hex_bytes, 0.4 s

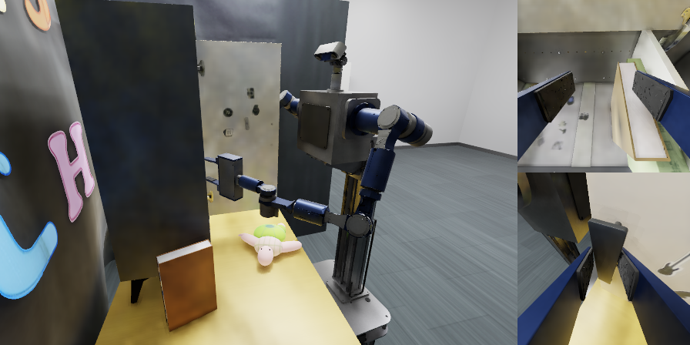R 44 215 1240, 54 55 -64, -76 0 -65, 29. L -200 327 939, -76 -1 65, -1 100 0, 74. Camera 768, 0 34 94, 100 0 0

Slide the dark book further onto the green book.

7FD800801800800800B94AA78A24357896F8881251
